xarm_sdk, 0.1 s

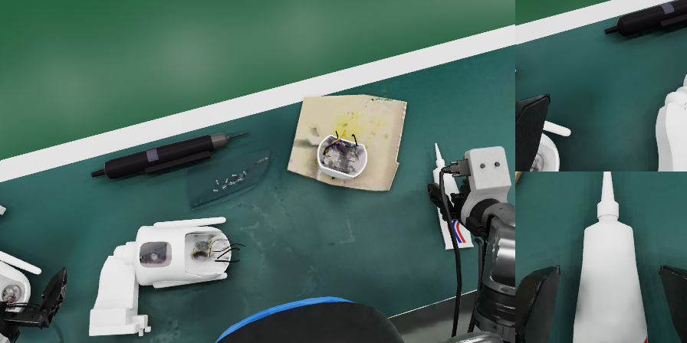R 205 -334 27, 63 -10 -77, -16 -99 -1, 56. L 227 277 160, 74 -29 -60, -35 -93 2, 82. Camera 109 18 691, 29 -9 -95, -28 -96 0
right.set_servo_cartesian([204.9, -334.0, 27.1, -179.5, -39.5, -9.8])
right.set_gripper_position(581)
left.set_servo_cartesian([226.8, 277.0, 159.7, 178.3, -53.0, -19.4])
left.set_gripper_position(850)

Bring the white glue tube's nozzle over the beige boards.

right.set_servo_cartesian([207.8, -334.0, 16.8, -179.9, -39.6, -8.5])
right.set_gripper_position(536)
